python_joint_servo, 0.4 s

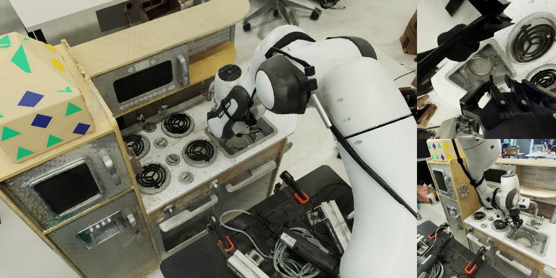R joints -8 61 -2 -94 -17 166 40, 686 -113 65, 19 -13 -97, 54 84 -1, 35. Camera 13 347 1006, 54 -31 -78, -50 -87 0
arm.servo_j([-0.133, 1.060, -0.038, -1.633, -0.293, 2.902, 0.703])
arm.gripper.move(0.035)

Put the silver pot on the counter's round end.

arm.servo_j([-0.145, 1.095, -0.038, -1.574, -0.274, 2.870, 0.713])
